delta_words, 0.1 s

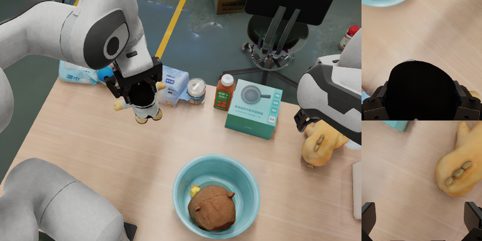R 358 729 419, 0 100 0, 98 0 18, 85. L -101 653 466, 9 99 -6, -91 6 -41, 53. Camera 968, 0 86 51, 100 0 0

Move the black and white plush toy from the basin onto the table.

R right 0 open 1 L left 47 down 12 away 18 tipnear 2 ccw 1 close 40
